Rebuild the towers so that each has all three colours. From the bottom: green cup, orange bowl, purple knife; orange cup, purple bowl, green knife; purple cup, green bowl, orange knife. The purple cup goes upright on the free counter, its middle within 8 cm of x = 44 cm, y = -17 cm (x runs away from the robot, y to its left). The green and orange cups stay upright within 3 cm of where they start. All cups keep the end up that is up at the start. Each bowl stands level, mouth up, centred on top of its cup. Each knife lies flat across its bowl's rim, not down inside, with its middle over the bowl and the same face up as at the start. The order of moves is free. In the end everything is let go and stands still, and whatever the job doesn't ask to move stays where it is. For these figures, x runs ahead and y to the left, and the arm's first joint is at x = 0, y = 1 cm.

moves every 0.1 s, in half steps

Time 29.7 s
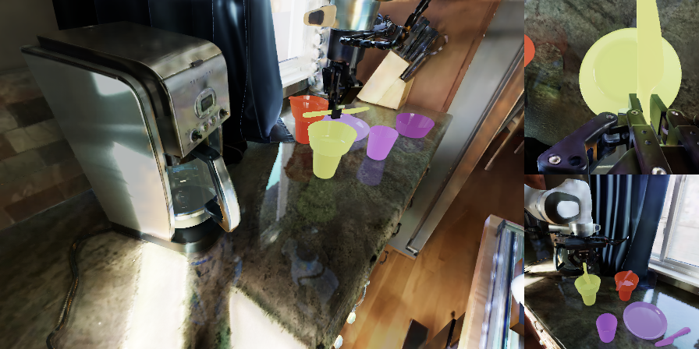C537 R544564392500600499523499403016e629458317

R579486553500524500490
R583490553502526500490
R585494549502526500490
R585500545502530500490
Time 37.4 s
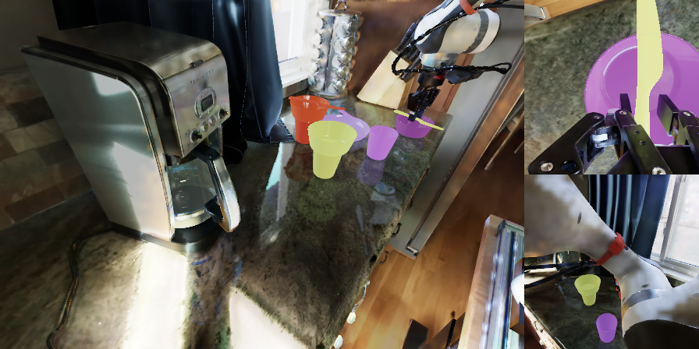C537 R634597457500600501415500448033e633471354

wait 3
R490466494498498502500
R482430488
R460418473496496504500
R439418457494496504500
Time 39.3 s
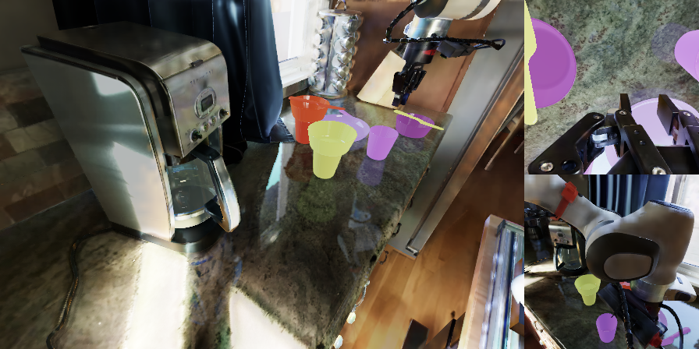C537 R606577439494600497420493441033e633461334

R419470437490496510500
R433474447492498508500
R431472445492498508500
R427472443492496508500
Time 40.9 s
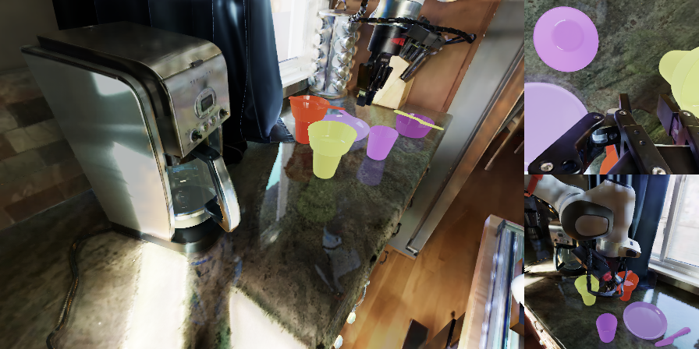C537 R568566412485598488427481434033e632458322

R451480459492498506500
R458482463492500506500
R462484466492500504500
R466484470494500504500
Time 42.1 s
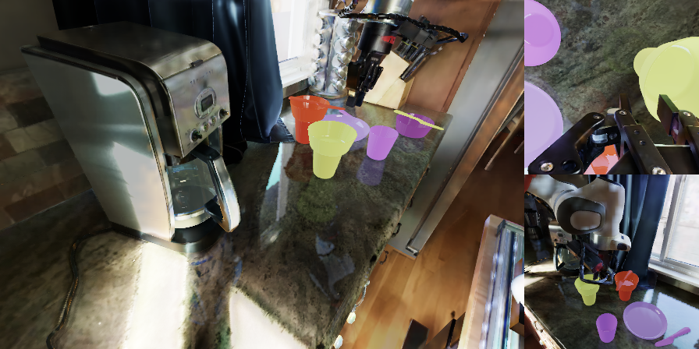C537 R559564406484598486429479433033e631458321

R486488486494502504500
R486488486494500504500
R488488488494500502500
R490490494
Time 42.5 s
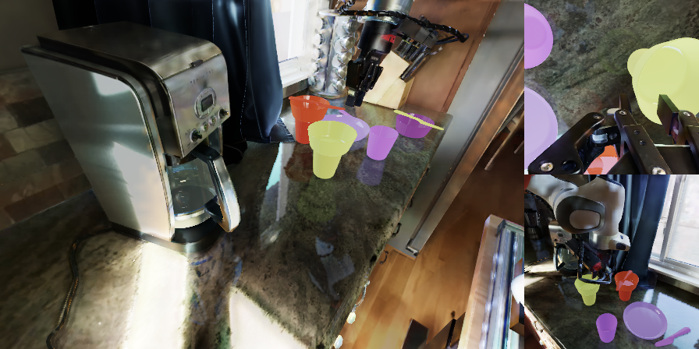C537 R558563404482597484429477434033e632458320

R494494498
R496498502
hold
R498502504
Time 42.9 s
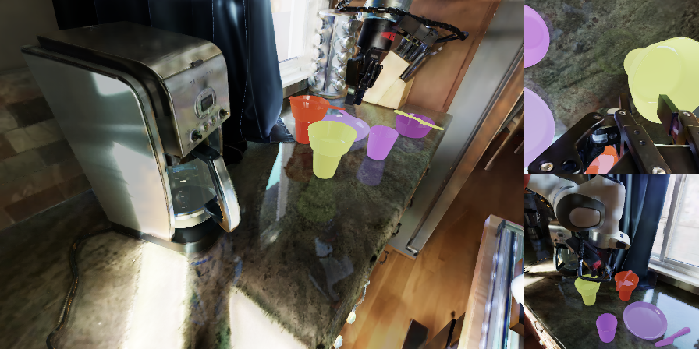C537 R558562404482597484429476434033e632458320

R500504504
R500504504
R500504504
R500504504
R500504502
R500502502
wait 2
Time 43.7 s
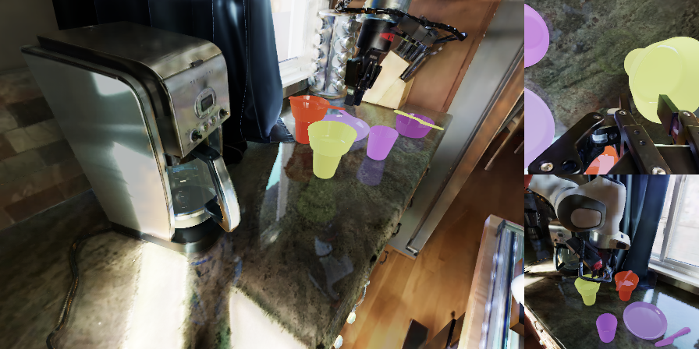C537 R558563404482597483429476434033e631458321

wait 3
R496530496
R492558490
R486586486
R486580486
R484576486
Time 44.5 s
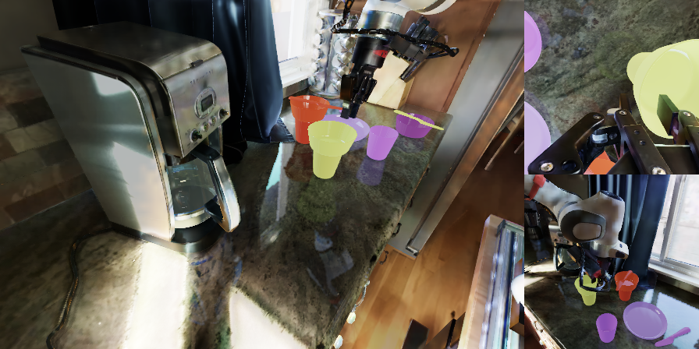C537 R557571403483597482428476435033e629459324

R486566488
R490546490504500504500
R494532492506498504500
R496516494506498504500
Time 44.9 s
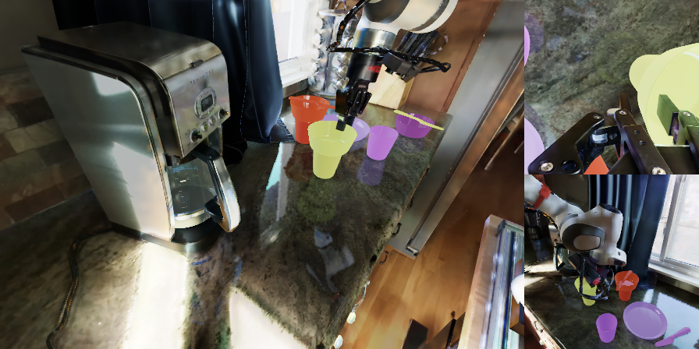C537 R555579402483597482428476435033e627460327

R498508496506498504500
R498506496504498504500
R498506496
R500506494504498504467
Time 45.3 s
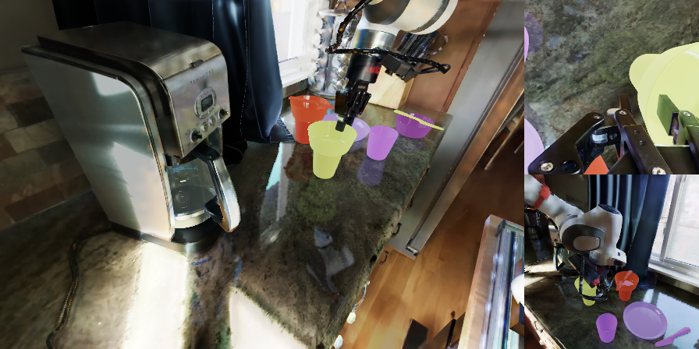C537 R555580402483597482428476435031e627460327

R500506496504496502467
R500504494504496502471
R500500496502496502480
R502498496502498502489
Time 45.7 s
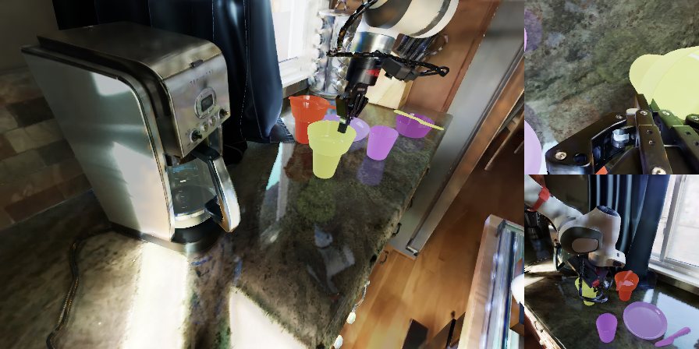C537 R554581402482597483429476434003e626460327

R502496498
R504498498
R504498498
hold
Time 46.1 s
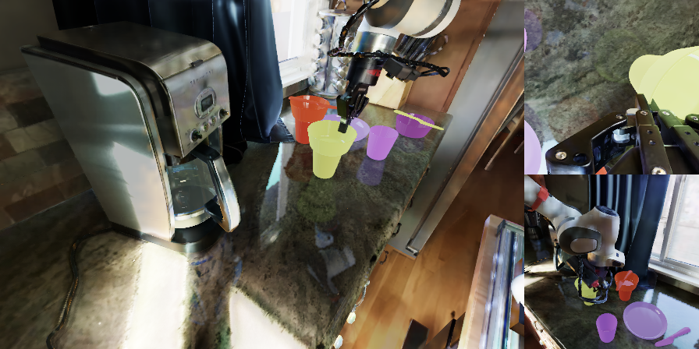C537 R555580402482597484429476434003e627460326

hold
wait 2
R500484502
R500468502
R500434502
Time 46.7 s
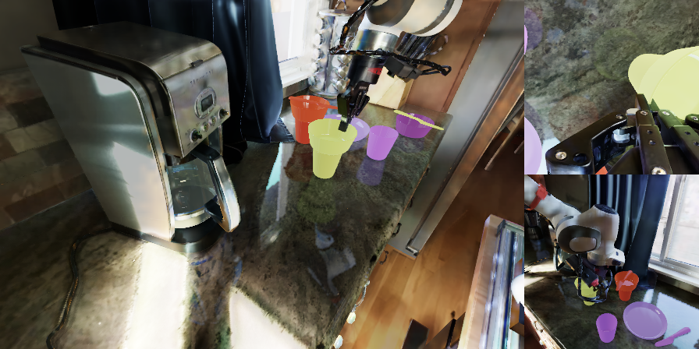C537 R554579402481597485429476434003e628459325

R502406500
R502420500
R506446502
R508476502496504494498
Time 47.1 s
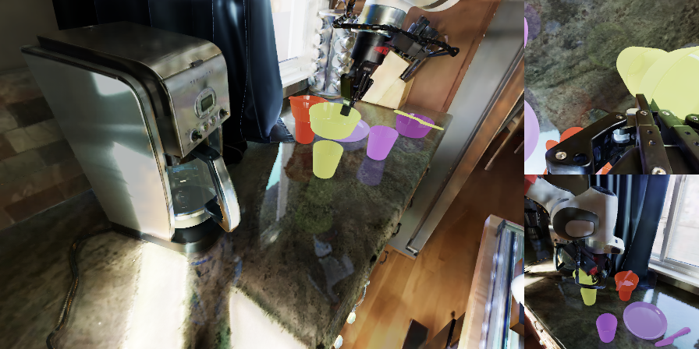C537 R553568401479597485431475432003e631458321

R510496504496504494498
R510502506496504492498
R508502506496504494498
R506500508496504494498
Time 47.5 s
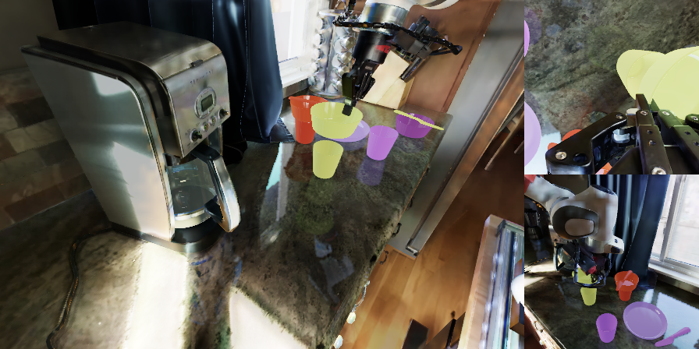C537 R554568400480597485430475433003e631458320

R502500508
R500500508
R498502506
R498502502
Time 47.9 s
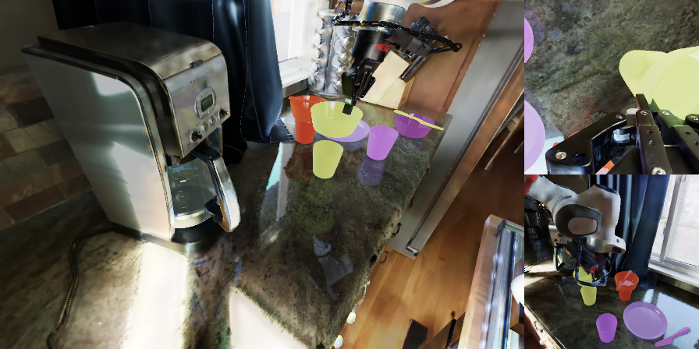C537 R555567401482597484429476434003e630458321

hold
hold
hold
hold
R524486512502496500498
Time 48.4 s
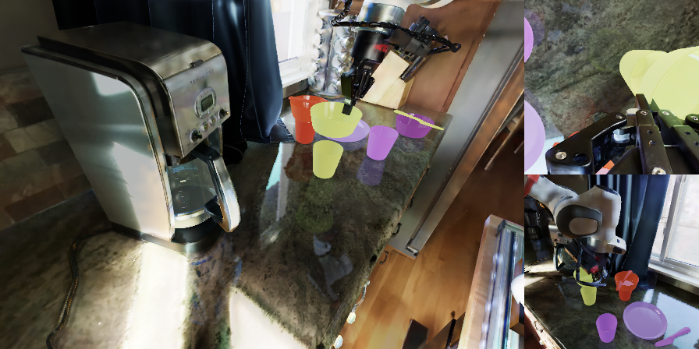C537 R555568402482597484429476434003e630458322

R548474525
R564466535500494502498
R579470541500490502498
R585478543500488504498
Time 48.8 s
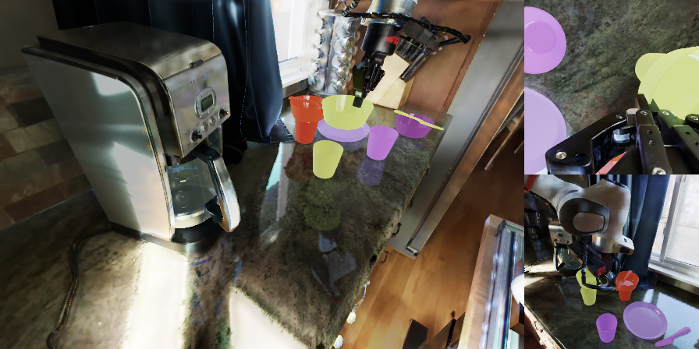C537 R562565407483597483429476434003e632458322

R585486541502486504498
R582494539502486504498
R582500539502486502498
R578504539502486502498
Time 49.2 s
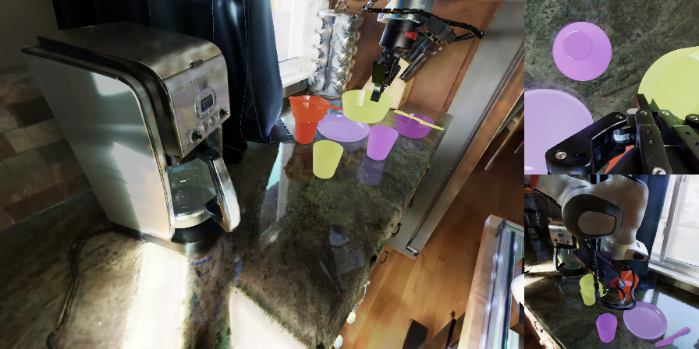C537 R577564414484597483432476431003e634458323

R579510541500486502498
R577518545500484504498
R577524547500484504498
R565536543500486502498
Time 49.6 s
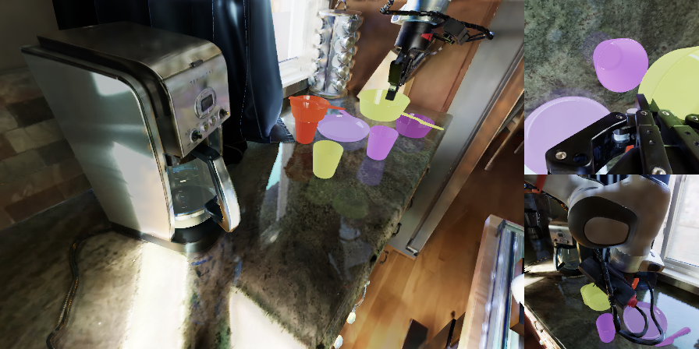C537 R590566421484597482435476428003e634459326

R552544535500488502498
R536544528500488502498
R526540526502490502498
R520534524504490502498
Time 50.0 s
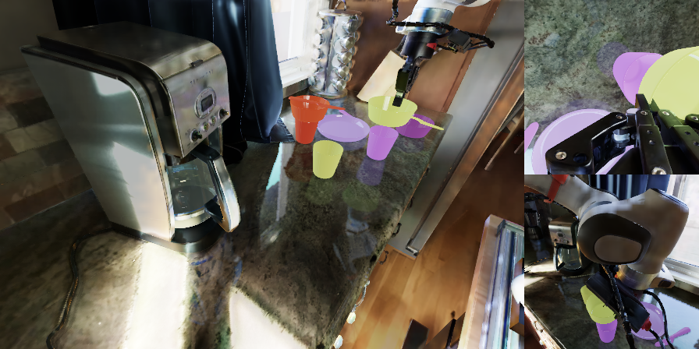C537 R597572424485597480437475427003e634460330

R514526522504492504498
R508524518504492504498
R502522516504494504498
R498524514506494504498
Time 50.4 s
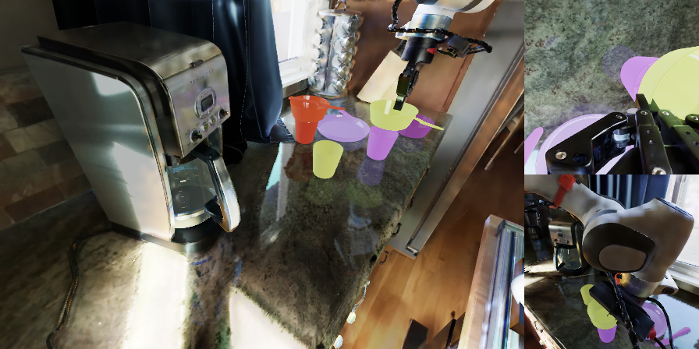C537 R599575425485597479438474426003e633460332

R494524512506496504498
R494526510506496504498
R494524508504496504498
R494518506504496504498
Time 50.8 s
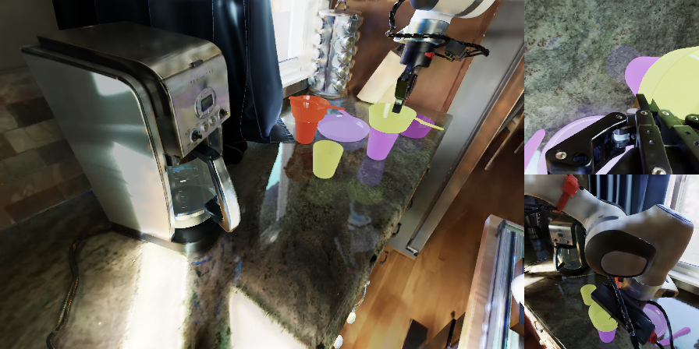C537 R599577426486597479438475426003e633461334

R494514504504496504498
R492508504506496506498
R492506506506496506498
R492506504506496506498
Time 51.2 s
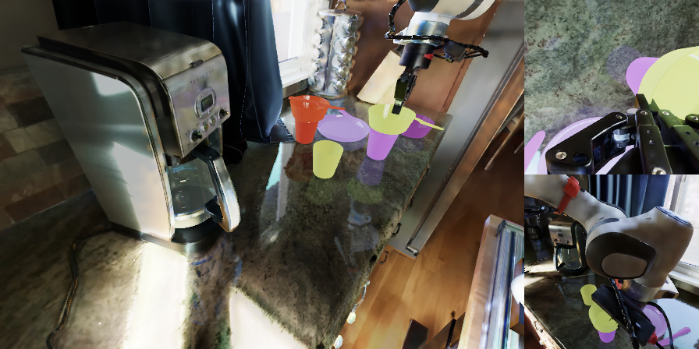C537 R599578426486597479438475426003e632461334

R492506504506496506498
R494506500504496504498
R494506498
R494502496
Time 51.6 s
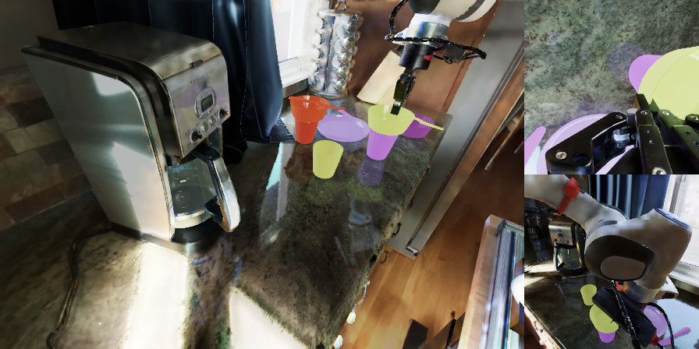C537 R599579426485597481440476424003e632461334

R494500496
R496498498
R498498498
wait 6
R500502498
R500508498
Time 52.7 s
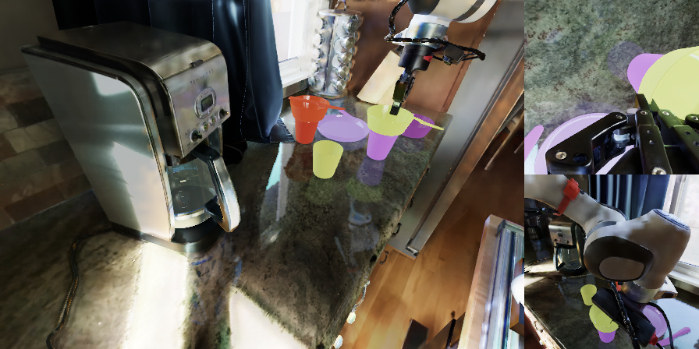C537 R598579426485597481440475424003e632461334

R500508498500502500524
R500506500500502500524
R500504500500502500522
R500502500500500500512
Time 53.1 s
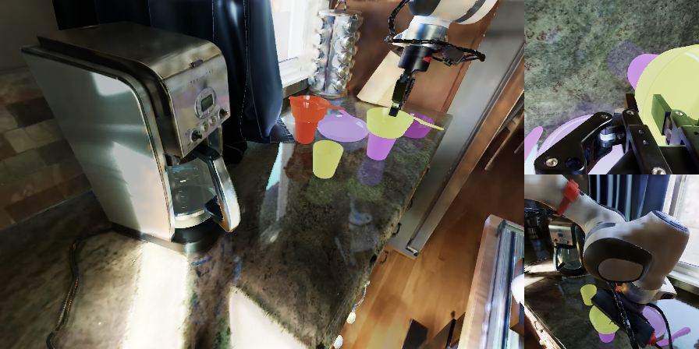C537 R598579426484597481440475424024e632461334

hold
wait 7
R504466508
R510432516
R476410524504498498500
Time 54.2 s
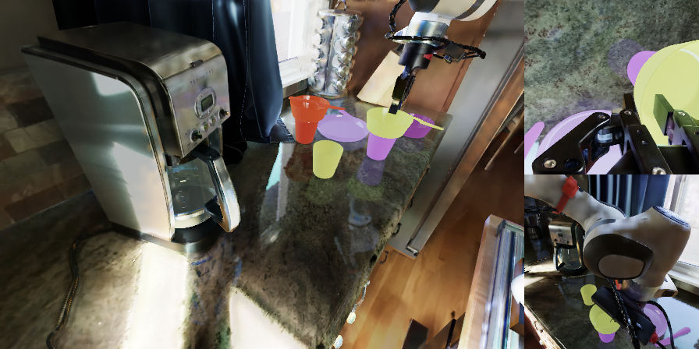C537 R597576427484597482440476424026e632461333

R444400529506496494500
R420418525506494490512
R410444519504494486512
R412464517504496486510
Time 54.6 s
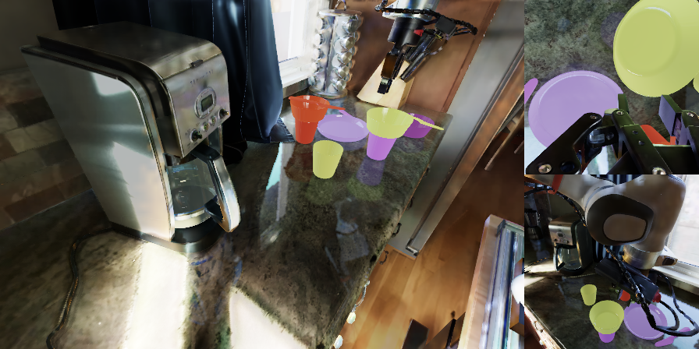C537 R585563430485598487443480420037e632460331

R418478519504496484500
R420486523504496484500
R422490527504496484500
R418492529506496484500
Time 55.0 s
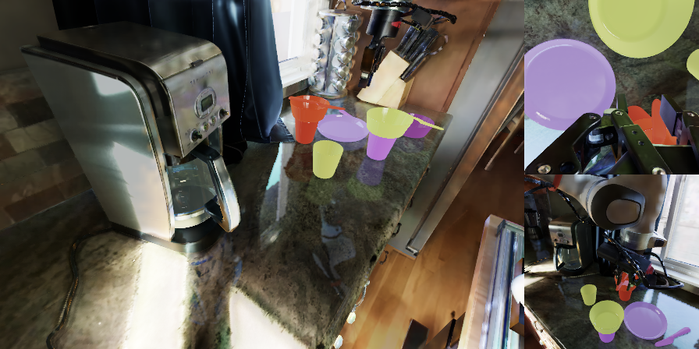C537 R571560431488599491446486417038e628461333

R416494531506496484500
R416494531506498486500
R414496531506498486500
R414498531506498486500
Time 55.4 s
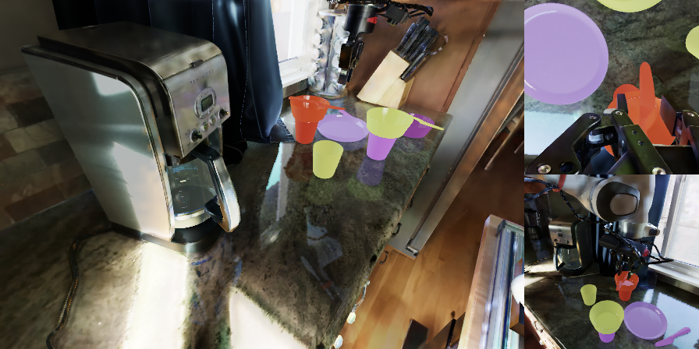C537 R557558433492600495448491415038e623463336

R420498529506498486500
R444502525504500486500
R454502525502500486500
R462502524502502488500
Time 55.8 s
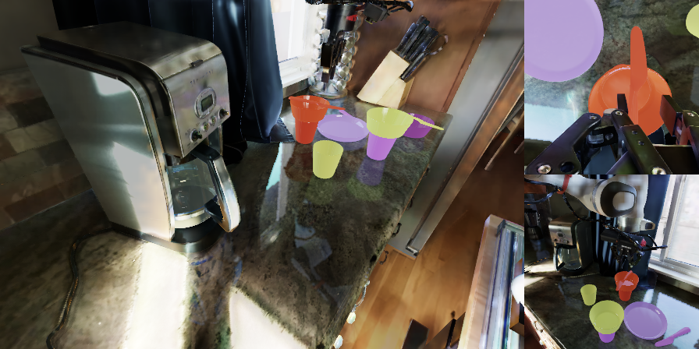C537 R546557435494600498450495413038e618466340

R466502522502502488500
R470504520502502490500
R476506518500502490500
R480506516500504490500
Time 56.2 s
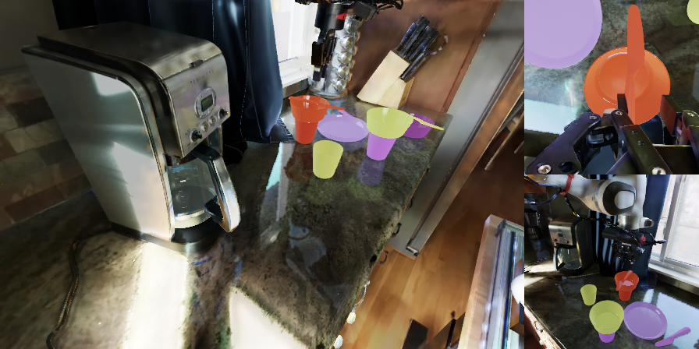C537 R541557436495600500451497413038e615468342

R484506516500504488500
R486506514500504488500
R486506514500502490500
R488506514500502490500
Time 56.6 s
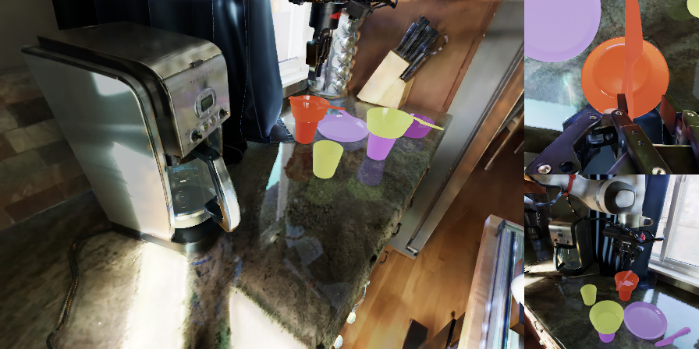C537 R538556436495600500451498413038e614469343

R494506512500504490500
R500508512500504490500
R504508510500504490500
R506508510500504490500
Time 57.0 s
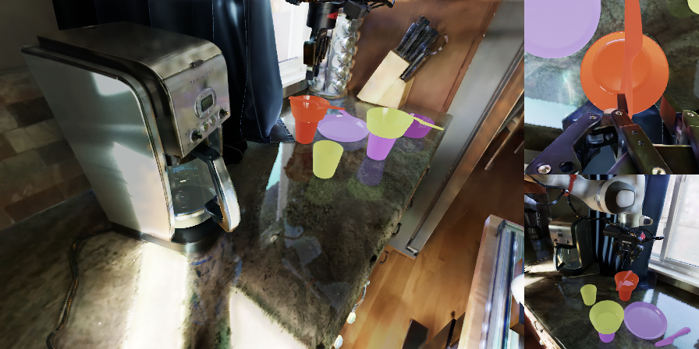C537 R536556437496600501452498413038e613470344

R508508510500504490500
R508508510500504490500
R504506508498504492500
R500506506
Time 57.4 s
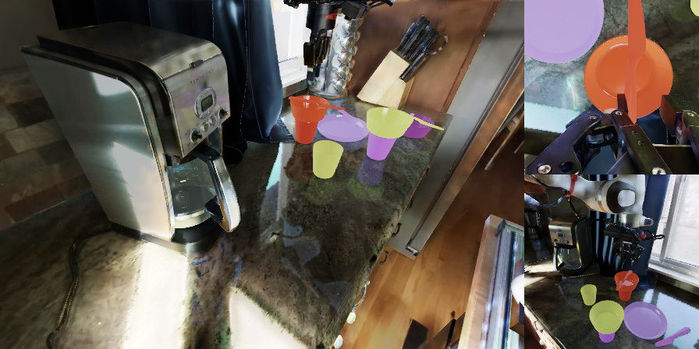C537 R537557438499600500450500413038e612471345

R500502504
hold
hold
hold
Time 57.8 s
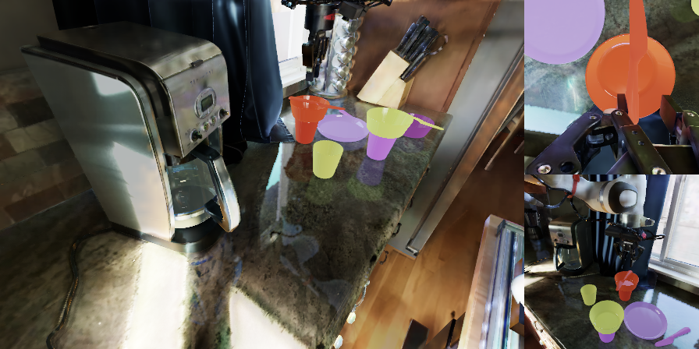C537 R537558438500600500450500414038e611472346

hold
hold
hold
hold
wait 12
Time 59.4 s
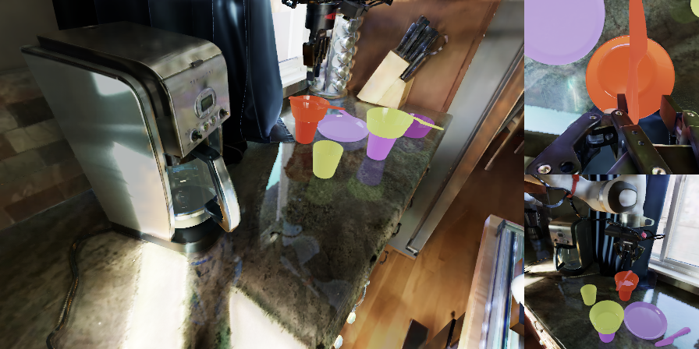C537 R538557438500600500450500414038e611471345

hold
hold
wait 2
R498530502
R498558500502498502500
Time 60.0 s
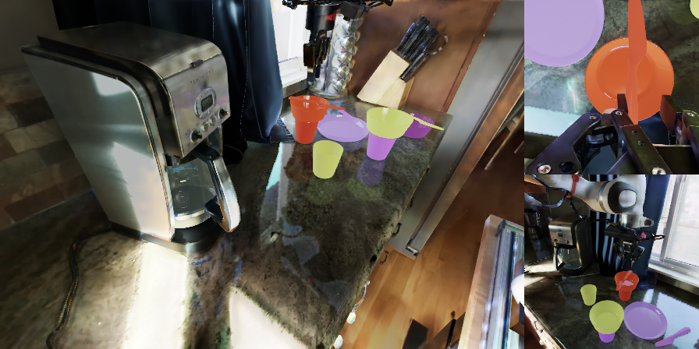C537 R538558438500600500450500414038e611471345

R498584502
R496598504
R494594506
R492586510
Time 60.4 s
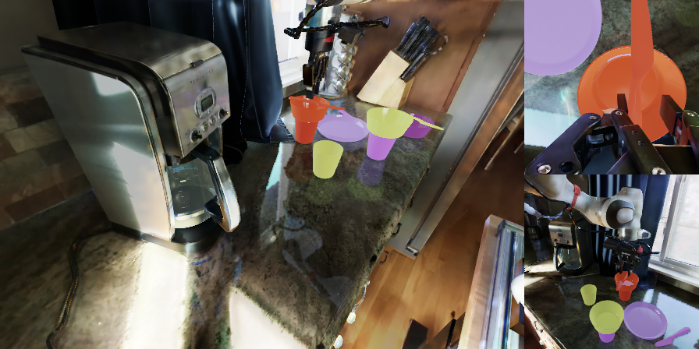C537 R539571436500600500450500414038e611472346

R492560512
R490536512
R490518514
R490508514
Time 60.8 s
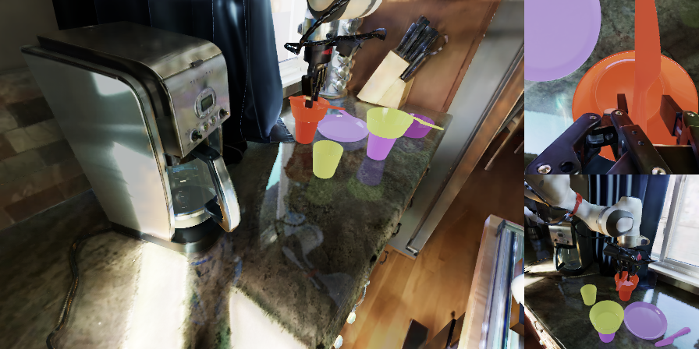C537 R539577436500600500450500414038e610473347

R490508514
R490508512
R490508512502496502462
R490508512502496502462
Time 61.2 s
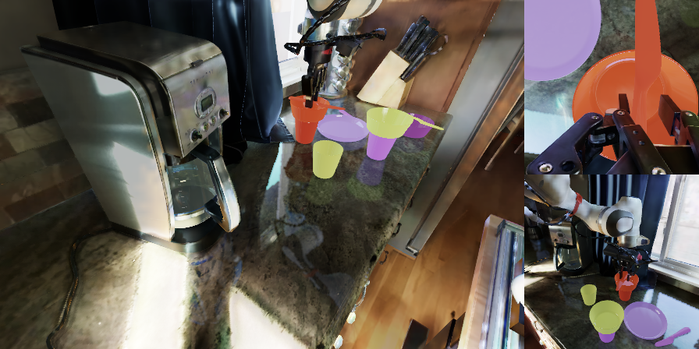C537 R538576436500600500450500414031e610473347

R490508512502496502465
R492508512502498502474
R494506510500498500483
R496506508500498500485
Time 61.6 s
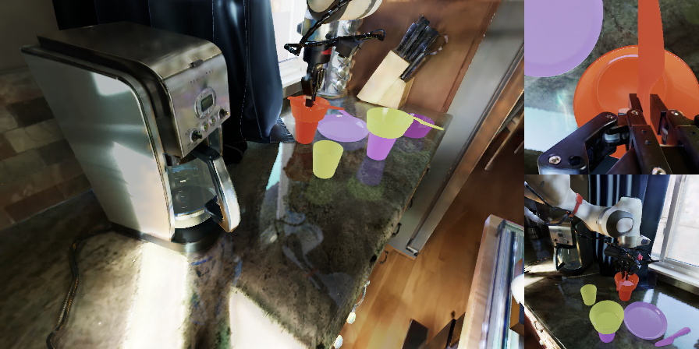C537 R538577437499600501450500413016e610473348

R496506506500498500485
R496506506500500500485
R498506504
R500506502
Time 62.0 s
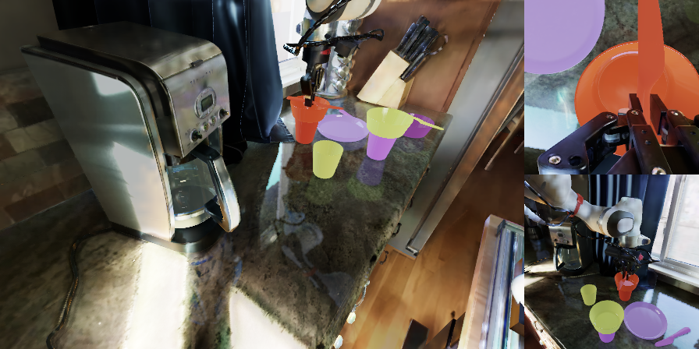C537 R537577438499600501451500413016e609474348

R500506500
R502506500
R502490500
R502476500
R502442498
R504408498
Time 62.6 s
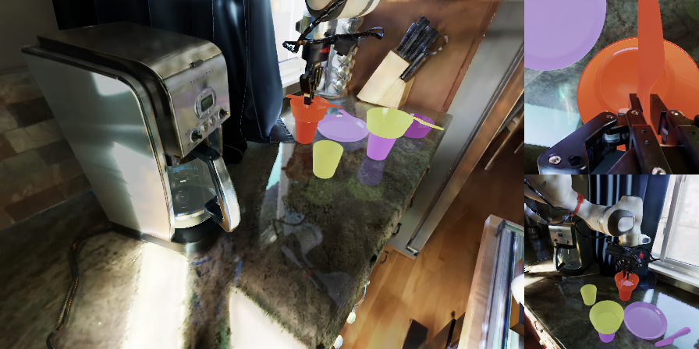C537 R537575439499600501451501413016e609474348

R506414494
R510432490
R512458486
R514476484
